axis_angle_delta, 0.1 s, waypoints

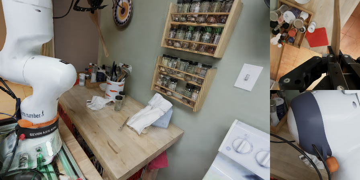R 384 388 610, 3 26 -96, -93 -34 -13, 8. Camera -82 -529 495, 69 63 -36, 71 -68 18

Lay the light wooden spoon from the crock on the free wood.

position: -4.4 -4.2 -2.2; rotation: -0.96 0.24 -0.10 4.2; gripper: 0.0
